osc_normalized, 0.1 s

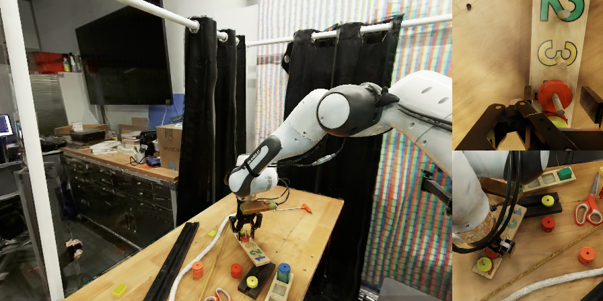R 657 -112 33, -6 10 -99, 40 91 7, 52. Camera 138 476 597, 70 -67 -24, -69 -72 -3

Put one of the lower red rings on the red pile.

[0.002, 0.001, 0.001, 0.000, 0.000, 0.000, -0.30]
